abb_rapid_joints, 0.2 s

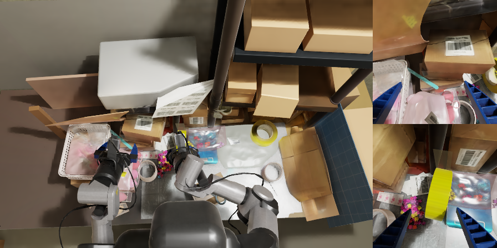R joints -43 -22 48 -108 170 -88 145, 440 -15 158, 60 10 -79, 16 -99 0, 74. L joints -3 10 6 -138 -167 -80 -85, 437 226 254, 81 -10 -58, -14 -99 -3, 102. Camera 47 -25 1369, 39 -2 -92, -4 -100 0
T_ROB_R: MoveAbsJ [-42.8,-21.9,48.1,-108.2,169.9,-88.4,145.1], vmax, fine, tool0;
T_ROB_R: g_MoveTo 73.9;
T_ROB_L: MoveAbsJ [-3.3,9.8,5.8,-138.4,-166.6,-79.7,-85.1], vmax, fine, tool0;
T_ROB_L: g_MoveTo 102.2;

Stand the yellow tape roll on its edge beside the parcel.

T_ROB_R: MoveAbsJ [-43.3,-21.1,47.9,-106.7,170.5,-88.4,145.5], vmax, fine, tool0;
T_ROB_R: g_MoveTo 74.9;
